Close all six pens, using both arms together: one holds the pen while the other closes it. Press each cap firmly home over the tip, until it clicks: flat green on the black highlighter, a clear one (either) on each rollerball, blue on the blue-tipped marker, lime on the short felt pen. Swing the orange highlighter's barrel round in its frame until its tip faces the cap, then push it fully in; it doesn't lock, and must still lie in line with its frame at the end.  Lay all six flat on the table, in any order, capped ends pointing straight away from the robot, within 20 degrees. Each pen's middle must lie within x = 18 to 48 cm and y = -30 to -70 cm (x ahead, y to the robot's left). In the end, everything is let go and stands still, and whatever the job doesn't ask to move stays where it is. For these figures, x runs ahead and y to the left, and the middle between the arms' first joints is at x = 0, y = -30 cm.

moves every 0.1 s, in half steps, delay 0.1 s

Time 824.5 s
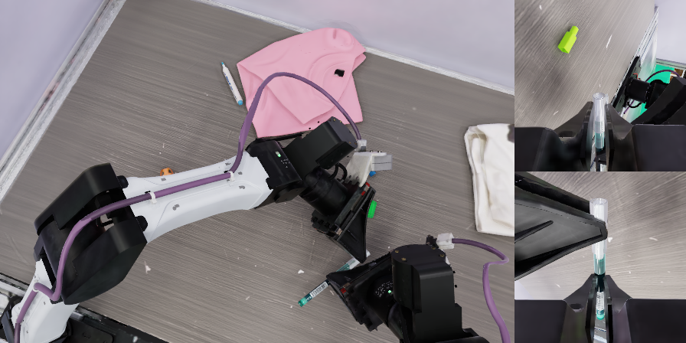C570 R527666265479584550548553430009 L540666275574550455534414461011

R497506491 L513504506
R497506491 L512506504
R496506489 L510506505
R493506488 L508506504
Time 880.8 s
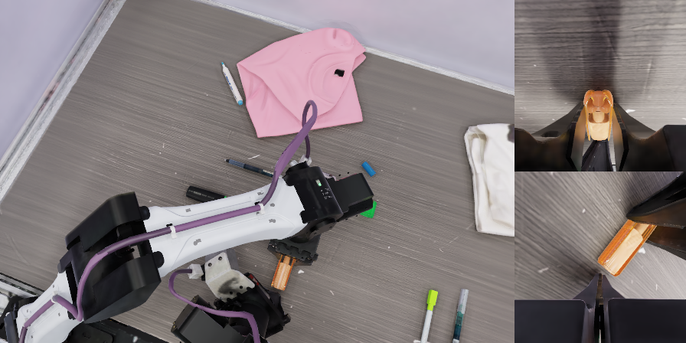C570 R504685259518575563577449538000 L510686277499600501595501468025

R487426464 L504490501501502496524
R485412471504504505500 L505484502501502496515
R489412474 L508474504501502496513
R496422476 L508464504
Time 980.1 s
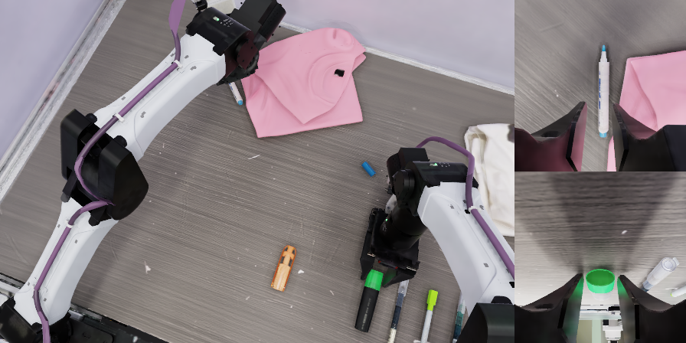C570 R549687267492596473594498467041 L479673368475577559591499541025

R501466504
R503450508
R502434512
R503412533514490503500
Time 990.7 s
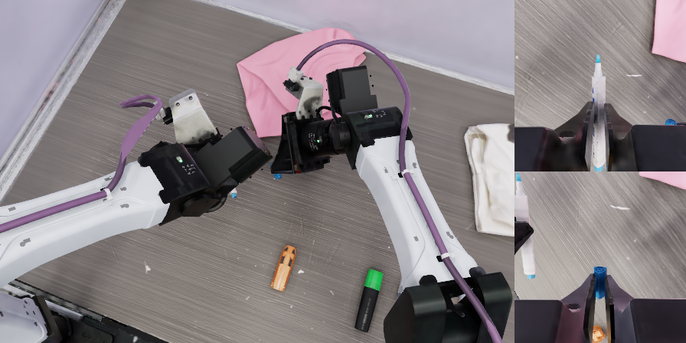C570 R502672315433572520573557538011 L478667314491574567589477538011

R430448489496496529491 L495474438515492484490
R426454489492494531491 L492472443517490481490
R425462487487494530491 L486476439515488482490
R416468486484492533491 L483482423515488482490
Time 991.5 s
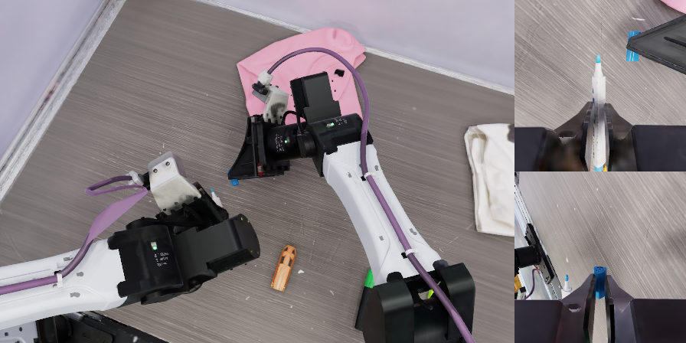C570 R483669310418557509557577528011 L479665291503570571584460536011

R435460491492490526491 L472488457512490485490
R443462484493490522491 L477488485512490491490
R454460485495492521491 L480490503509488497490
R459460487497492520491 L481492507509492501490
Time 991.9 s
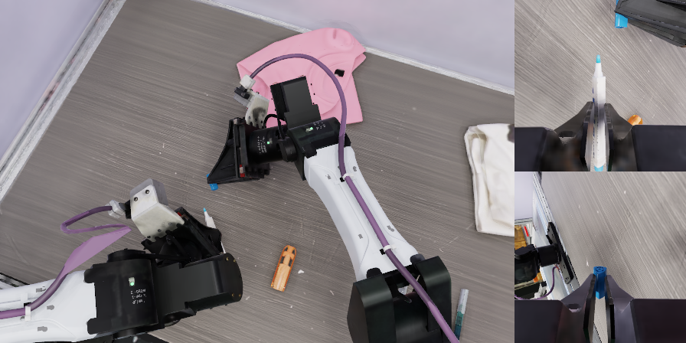C570 R474668308413550503549584522011 L477665283507569572581453536011

R463466486496492518491 L483492506509494501490
R466474482497492516491 L482494504510494503490
R470480481497492514491 L482494504510494503490
R474484482496492512491 L486492503507496502490
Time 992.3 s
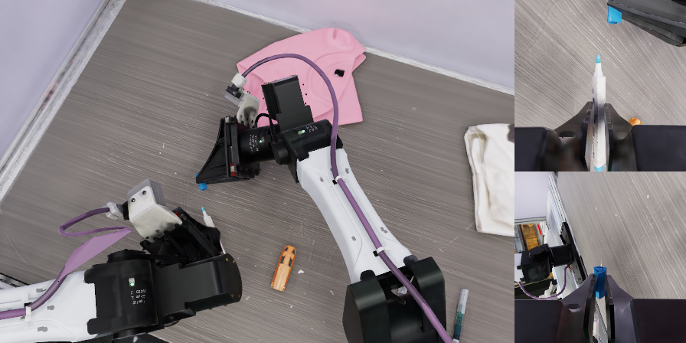C570 R470666307411545501544587521011 L476665283506568573580453537011

R474480482496492512491 L491494503
R475480484496492512491 L494496502
R480484486497492510491
R484486486499492509491
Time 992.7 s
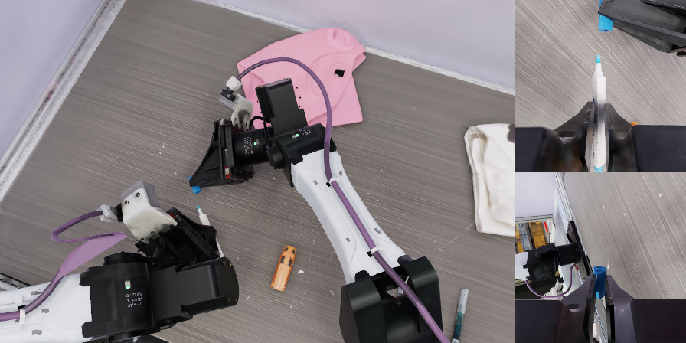C570 R467665305409542499541589519011 L475663284505565575579452537011

R490490489500494506491
R491488493500494506491
R491488493500494506491
R493488492502494506491
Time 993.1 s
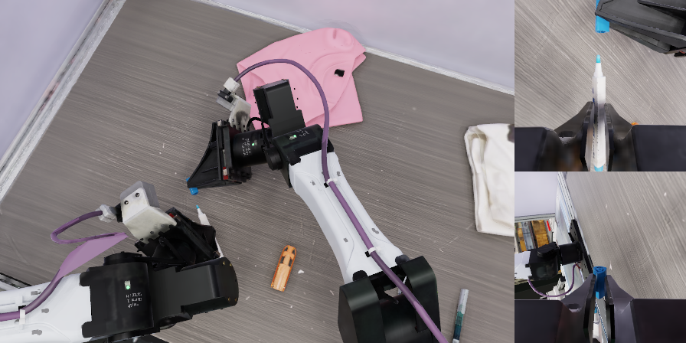C570 R467665305409541498540590518011 L474663284504565576579452537011

R494488494502496506491
R494488496
R495490498
R499494498
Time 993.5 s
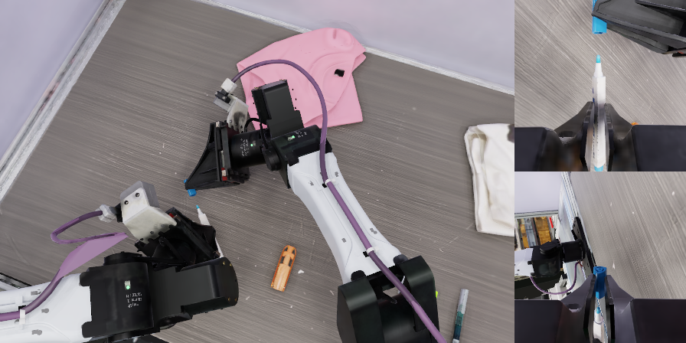C570 R466664304408539496537591519011 L474663284504565576579452537011

R500496500
hold
R502496499
R502496499
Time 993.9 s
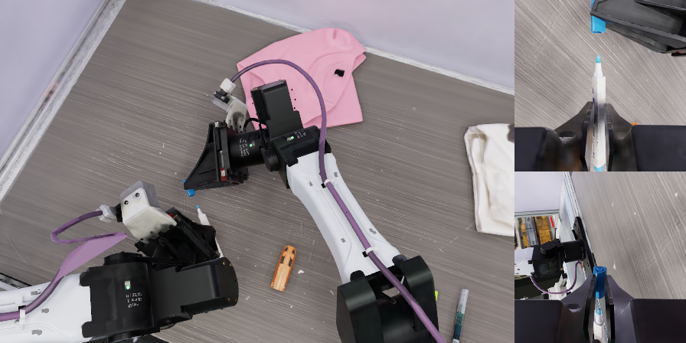C570 R465664304408538496537591520011 L474663284504565576579452537011

R503494501
R501492502
R501490502
R501490502
R501492502
R501492502
R501492502
R501492502
R501492502
R501492502
R501492502
R501492502
R501492502 L499502504
R501494502 L497504510
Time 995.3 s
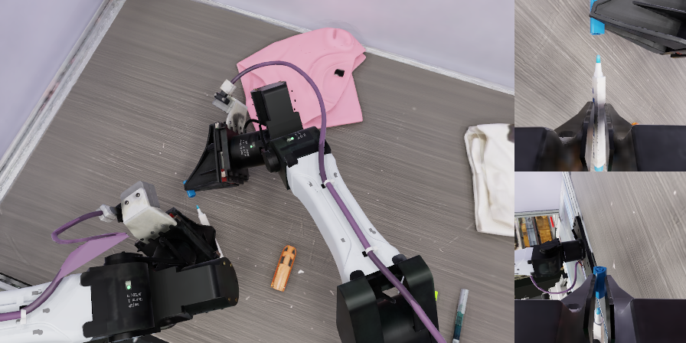C570 R465665304408538495537591519011 L474664284504565576580452537011

R501496502 L497504510
L496500512
L497496514
L493494517
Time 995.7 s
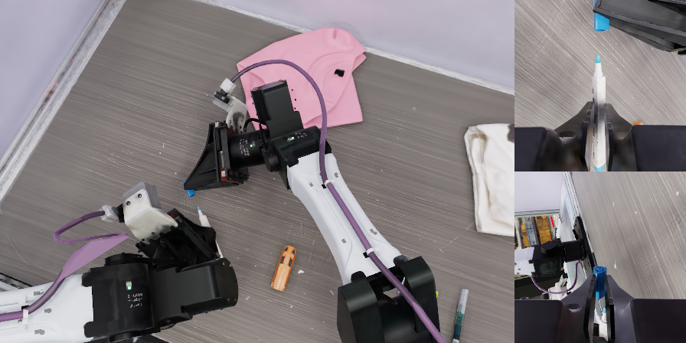C570 R465664304408538496537591520011 L474665284505566575580453536011

L493494517
L495492515
L497490514
L498488511
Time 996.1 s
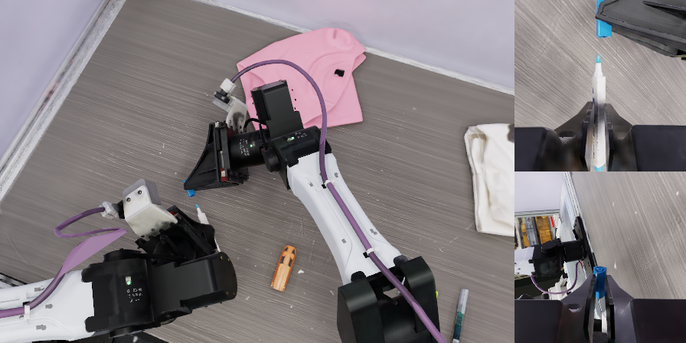C570 R465664304408538496537591520011 L474666285504566575581454536011

L498488511
L497488510
L497488510
L496488508
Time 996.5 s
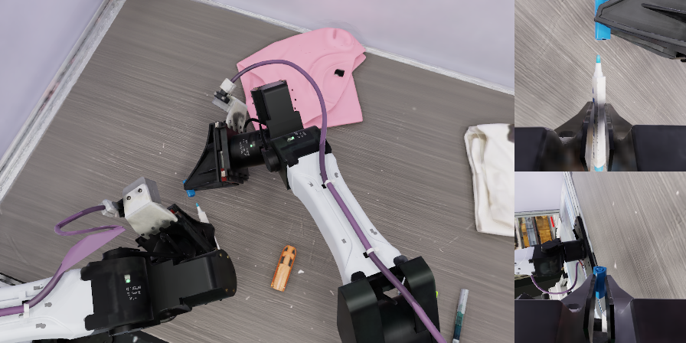C570 R465664304408538496537591519011 L474665286505566575581453536011

L499492504
hold
hold
hold
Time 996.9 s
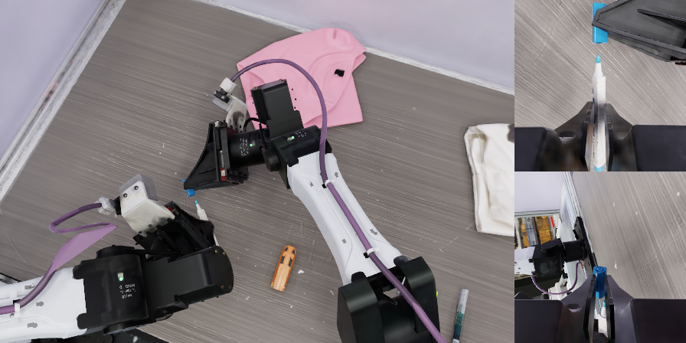C570 R465663304408538496537591520011 L473664286506566575580452536011

L499496503
L498492501
L497492503
L497492503
L497492503
L497492503
L498492505
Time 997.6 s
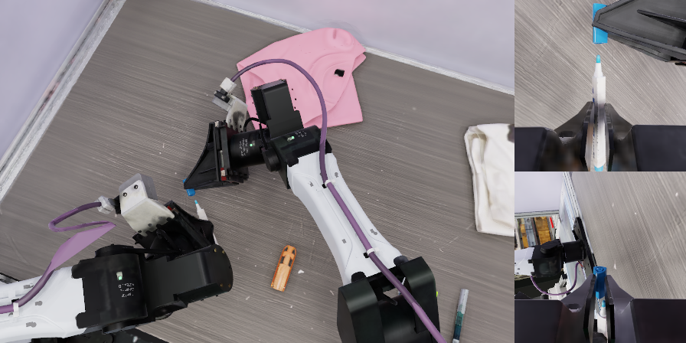C570 R465664304408539496537591520011 L473664286506566575580452536011

L498494505
L498494505
L498496505
L498496505
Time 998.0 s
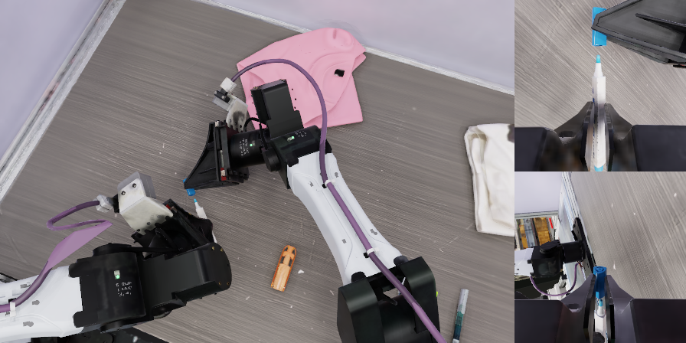C570 R466664304408539496538591520010 L473663287506566575580452536011

L498498505
L498498505
L498498505
hold
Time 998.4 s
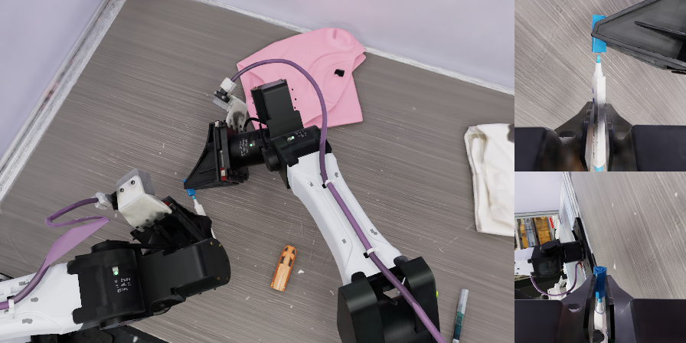C570 R465664304408539496537591520010 L472663288505566575580452537011

hold
hold
hold
hold
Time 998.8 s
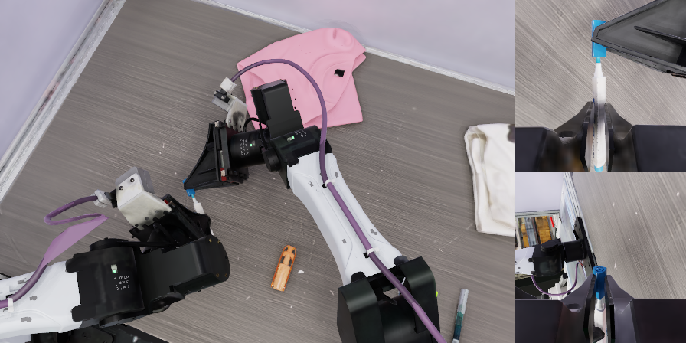C570 R465664304408538496537591520010 L472663289504565576580452537011

R501500502 L498500505
R501498502 L494500513
R503496503 L492500520
R503496503 L491502522
R503502486489498500491 L480498528508494504490
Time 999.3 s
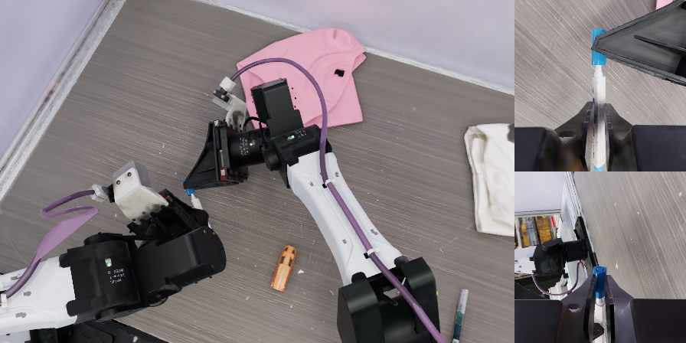C570 R465663304408538496537591520010 L471662291504566575580452537011

R501506468480496499491 L471492536515488507490
R501512451469494496491 L460484542520480510490
R504514435460490495491 L446478556528474513490
R505518420449488495491 L433470569535466515490
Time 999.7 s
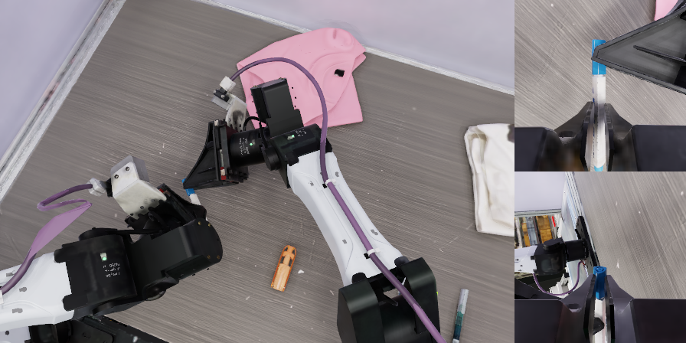C570 R465662304408538495536591519010 L470662292504566575580453537011

R506520404440486494491 L420462580543460519490
R507518406441486496491 L422462577543462519490
R507518408441486496491 L423462577541462519490
R507518408441486496491 L423462577541462519490
R507518408441486496491 L423462577541462519490
R507518406441486496491 L423462577541462519490
R507518406441486496491 L423462577541462519490
R505514426452490496491 L439470560535470515490
R504512446463492498491 L452478545528476513490
R504512446463492496491 L452478545528476513490
R503510461471494498491 L464484534522480509490
R501508472478496499491 L473490525518486508490
R500506481483496500491 L481494518515488505490
R500506483485496499491 L481494518513488506490
R500504489487498500491 L485498512510492505490
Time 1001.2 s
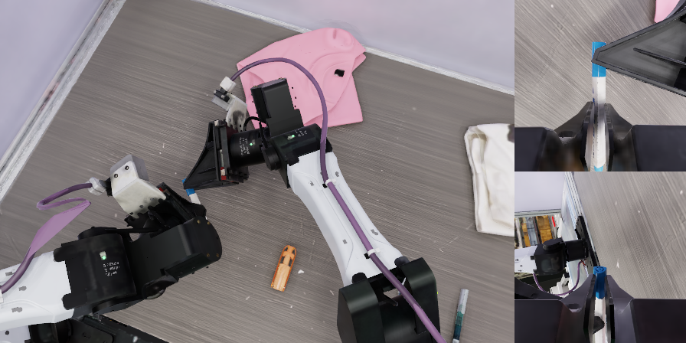C570 R466662304408539495537591519010 L470662292504566575580452537011

R500506494489498500491 L489502506508494505490
R499508498492500501491 L492506503506496506490
R499508503494500502491 L497508499504496505490
R498508507496500501491 L500512494501498504490
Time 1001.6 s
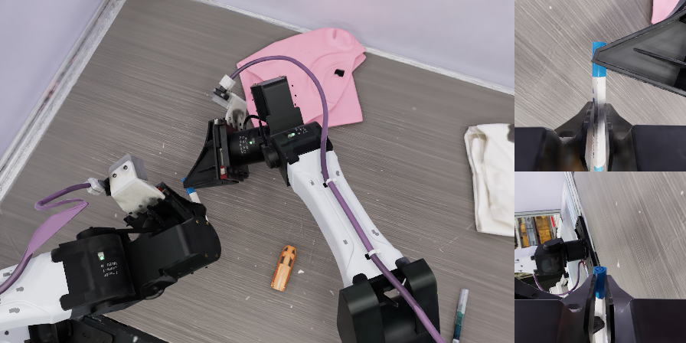C570 R466662304408539495537591519010 L470661293505565576579451537011

R497508510501500502491 L503514490499500503490
R497506514503502501491 L505514490
R496508512 L506516487
R495508510 L506516487
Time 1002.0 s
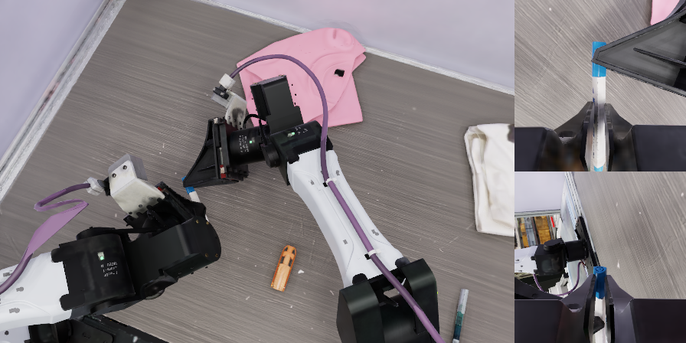C570 R465661304408539496537591520010 L470661293504564576579451537011

R495508510 L506516487
R497508510 L504516488
R498508511 L504516488
R495508510 L504516488
R495508510 L504516488494502502490
R495506510 L504514488494504500490
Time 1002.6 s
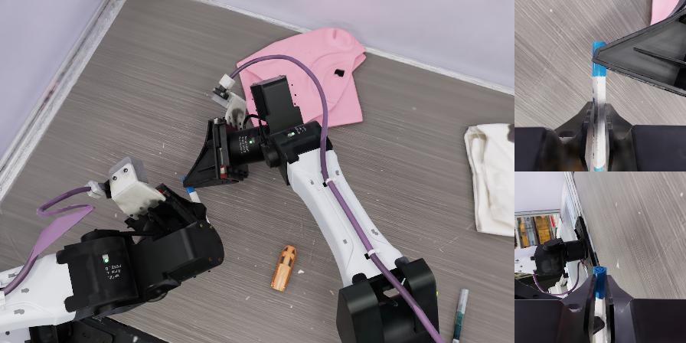C570 R465662304408539495537591520010 L470661293503563577579451537011

R497502510 L505510490494504500490
R497498510 L503506490496504499490
R497498510 L504504492496504499490
R499498509 L503506490496504499490
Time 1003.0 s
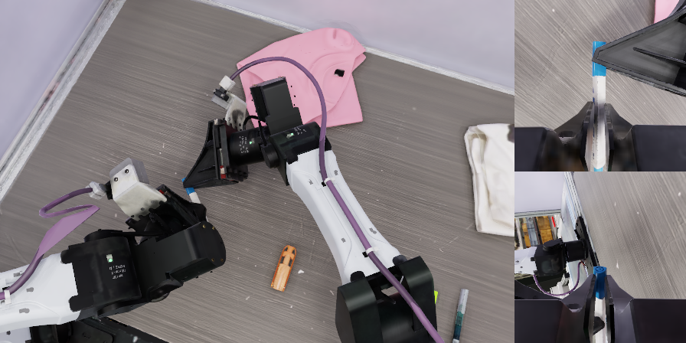C570 R465663304408539495537591518010 L470662293502563577579452538011

R499498509 L505506490496506499490
R499498509 L505506490496506499490
R498498507 L505506490496506499490
R499496503502500499525 L502502495497502499490
R499494498500500500525 L500500500499500498490
R499496498502500499522
